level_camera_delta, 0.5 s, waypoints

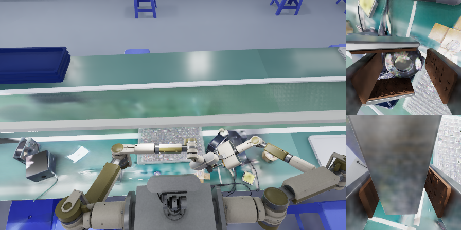R 235 1201 419, -73 65 -22, -29 0 96, 43. L 235 1205 416, 48 87 15, -83 50 -26, 52. Camera 1372, 0 84 54, 100 0 0

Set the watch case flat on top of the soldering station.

R500500500500500500496 L495490498500500500504
